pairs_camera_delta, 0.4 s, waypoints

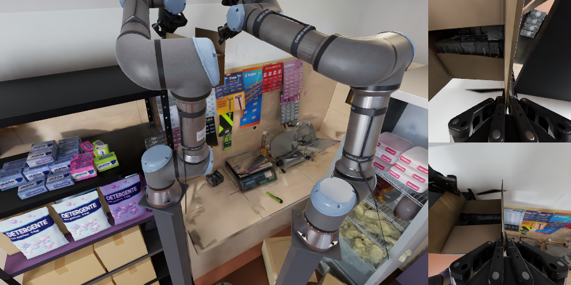R 34 -470 1016, -47 29 83, 77 -32 55, 4. L -234 -485 1031, -29 44 85, -77 41 -48, 4. Camera 748, 0 -80 -60

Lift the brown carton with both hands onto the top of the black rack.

R: position x=-4 y=-5 z=-5 rotation rx=+0.1 ry=+0.4 rz=+0.3 grip=-4 | L: position x=-5 y=-8 z=-3 rotation rx=+0.4 ry=+0.4 rz=+0.2 grip=-4
